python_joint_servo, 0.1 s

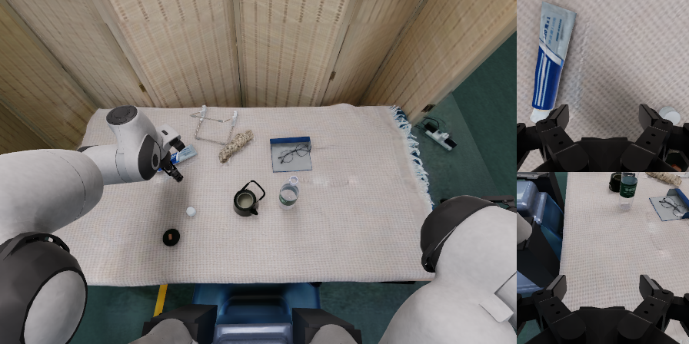R joints 2 36 -71 -106 46 69 146, 336 -566 240, 4 72 -69, 100 -6 0, 85. L joints -3 13 8 -131 -3 145 3, 531 304 103, 1 0 -100, -65 -76 -1, 80. Camera 196 -23 861, 41 2 -91, 3 -100 -1
right.servo_j([0.036, 0.620, -1.239, -1.850, 0.801, 1.202, 2.555])
right.gripper.move(0.085)
left.servo_j([-0.047, 0.234, 0.141, -2.290, -0.054, 2.535, 0.058])
left.gripper.move(0.080)

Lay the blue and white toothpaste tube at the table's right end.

left.servo_j([0.001, 0.340, 0.130, -2.109, -0.065, 2.441, 0.258])
left.gripper.move(0.081)
